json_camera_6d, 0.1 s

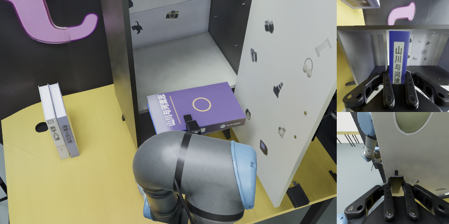R 370 4 966, -77 58 26, -35 -73 59, 33. L 58 32 1177, -22 -74 63, 0 -65 -76, 37. Camera 1307, 0 -63 -77
{"right": {"position": [0.370, 0.004, 0.966], "rotation": [-0.536, -0.365, -0.762, -0.345, -0.729, 0.591], "gripper": 0.033}, "left": {"position": [0.058, 0.032, 1.177], "rotation": [-0.976, 0.167, -0.137, -0.004, -0.647, -0.762], "gripper": 0.037}}

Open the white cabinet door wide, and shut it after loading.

{"right": {"position": [0.370, 0.004, 0.966], "rotation": [-0.536, -0.365, -0.762, -0.345, -0.729, 0.591], "gripper": 0.000}, "left": {"position": [0.053, 0.019, 1.187], "rotation": [-0.974, 0.176, -0.144, -0.004, -0.647, -0.762], "gripper": 0.000}}
